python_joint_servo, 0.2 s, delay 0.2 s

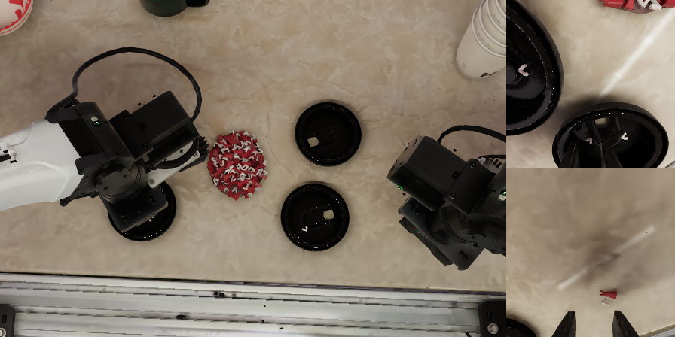R joints 54 76 39 -47 0 98, 127 -227 34, 6 8 -100, -69 -71 -10, 32. L joints -56 102 62 -49 0 3, 173 145 26, 1 -2 -100, -86 -51 0, 20. Camera 1 6 860, 24 -2 -97, -1 -100 1
right.servo_j([0.936, 1.328, 0.678, -0.815, 0.003, 1.709])
right.gripper.move(0.032)
left.servo_j([-0.971, 1.775, 1.087, -0.855, -0.001, 0.059])
left.gripper.move(0.020)

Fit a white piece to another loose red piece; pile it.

right.servo_j([0.930, 1.397, 0.669, -0.805, -0.001, 1.694])
left.servo_j([-0.973, 1.790, 1.079, -0.840, -0.006, 0.048])
